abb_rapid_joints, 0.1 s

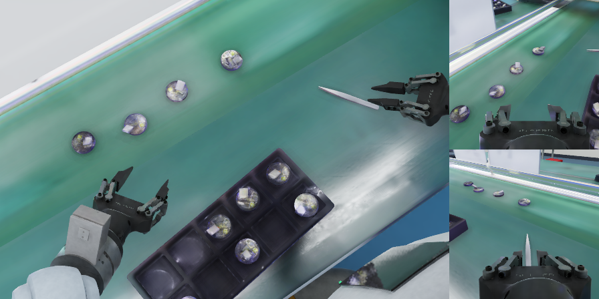R joints -104 56 53 111 22 -7 -40, 344 -295 47, 70 51 -50, 59 -80 0, 23. L joints 70 -47 -25 -119 -17 41 40, 418 129 92, 47 -61 -64, -80 -60 -1, 62. Camera 136 163 967, 28 -18 -94, -54 -84 0
T_ROB_R: MoveAbsJ [-104.2,55.8,53.2,111.3,22.1,-7.3,-40.5], vmax, fine, tool0;
T_ROB_R: g_MoveTo 22.5;
T_ROB_L: MoveAbsJ [69.6,-46.6,-25.1,-119.4,-16.8,40.7,39.6], vmax, fine, tool0;
T_ROB_L: g_MoveTo 61.7;

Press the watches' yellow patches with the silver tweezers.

T_ROB_R: MoveAbsJ [-103.1,55.3,52.3,109.7,21.9,-6.1,-41.0], vmax, fine, tool0;
T_ROB_R: g_MoveTo 21.9;
T_ROB_L: MoveAbsJ [62.7,-46.7,-19.3,-115.9,-15.4,40.5,41.8], vmax, fine, tool0;
T_ROB_L: g_MoveTo 61.3;
